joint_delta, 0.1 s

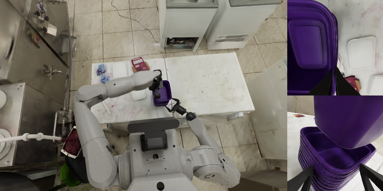R joints 25 -36 9 106 -7 20 25, 432 -183 117, 67 73 -10, 72 -61 34, 73. L joints 77 22 -93 -97 -15 -15 84, 503 -79 235, -1 1 -100, 0 100 1, 5. Camera 62 35 1331, 34 -2 -94, -9 -100 -1

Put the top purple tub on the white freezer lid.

R499500501500502497499501 L504500503499506502506495
